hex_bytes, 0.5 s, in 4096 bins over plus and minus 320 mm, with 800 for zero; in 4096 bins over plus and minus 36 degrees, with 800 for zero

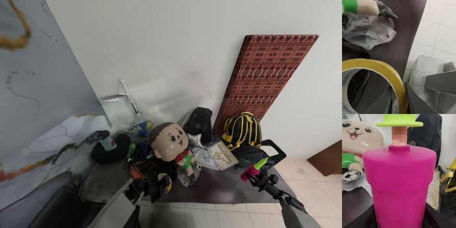R 527 715 272, -61 0 79, 79 0 61, 46. L -35 700 173, 63 76 16, 28 -3 -96, 15. Base. Camera 878, 0 61 79, 100 0 0

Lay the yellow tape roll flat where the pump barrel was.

800800800800800800A44AA98E0A1974A82292DFFF800800800
